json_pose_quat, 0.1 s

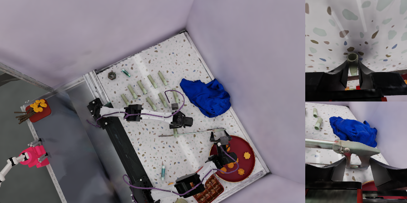R 589 -213 92, 46 88 -12, 88 -44 19, 71. L 379 -43 14, 5 3 -100, 91 -41 3, 25. Camera 219 -13 1434, 9 13 -99, 84 -54 0
{"right": {"position": [0.589, -0.213, 0.092], "rotation": [0.286, -0.599, -0.446, -0.600], "gripper": 0.071}, "left": {"position": [0.379, -0.043, 0.014], "rotation": [0.001, -0.840, -0.542, -0.029], "gripper": 0.025}}

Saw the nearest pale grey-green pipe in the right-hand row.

{"right": {"position": [0.546, -0.186, 0.098], "rotation": [0.288, -0.585, -0.462, -0.601], "gripper": 0.030}, "left": {"position": [0.379, -0.041, 0.009], "rotation": [0.006, -0.839, -0.543, -0.031], "gripper": 0.000}}
